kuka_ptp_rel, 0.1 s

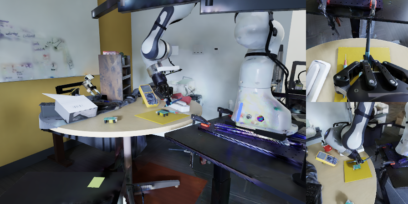R joints 3 25 7 -127 -2 121 5, 396 80 82, -50 -7 -86, -10 99 -2, 11. Camera -335 761 304, 77 -60 -21, -62 -79 -1

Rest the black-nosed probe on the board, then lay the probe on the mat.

PTP_REL {A1 -0.06, A2 0.66, A3 -0.09, A4 0.46, A5 0.02, A6 -0.47, A7 -0.20}
GRIP(0.0)
